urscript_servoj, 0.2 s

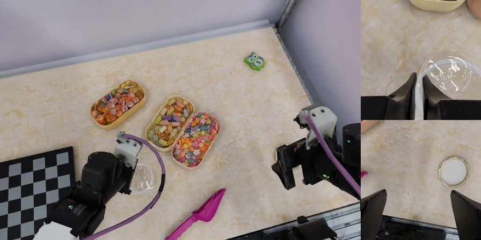R joints 0 47 57 -61 -6 -8, 203 -292 199, 62 11 -78, 18 -98 0, 86. L joints -33 84 44 -7 4 4, 298 104 60, 52 -43 -74, -63 -78 1, 7. Camera 152 0 740, 36 -10 -93, -24 -97 1
servoj([0.0024, 0.8239, 0.9970, -1.0598, -0.1000, -0.1377]) # right
rq_move(0) # right
servoj([-0.5723, 1.4715, 0.7703, -0.1253, 0.0728, 0.0745]) # left
rq_move(235) # left

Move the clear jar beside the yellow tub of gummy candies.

servoj([-0.5726, 1.4698, 0.7712, -0.1290, 0.0691, 0.0799]) # left
rq_move(255) # left
